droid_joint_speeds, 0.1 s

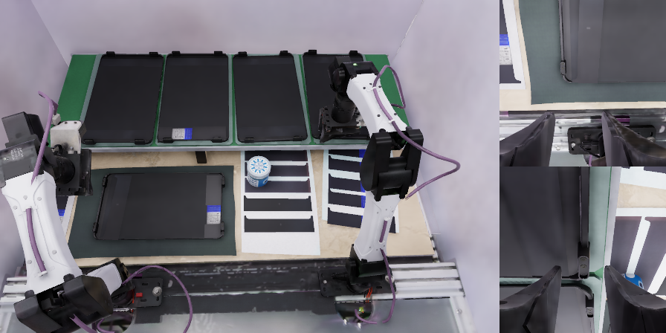R joints 3 116 107 -80 5 96, 398 -260 126, 2 -9 -100, -100 5 -2, 37. L joints 22 64 76 -77 10 22, 197 368 224, 43 -1 -91, -3 -100 -1, 41. Camera -180 19 963, 49 -6 -87, -6 -100 3

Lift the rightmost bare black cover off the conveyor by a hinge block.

[0.00, -0.02, -0.04, 0.04, 0.00, 0.00, 0.59, 0.00, 0.00, 0.00, 0.00, 0.00, -0.01, 0.55]
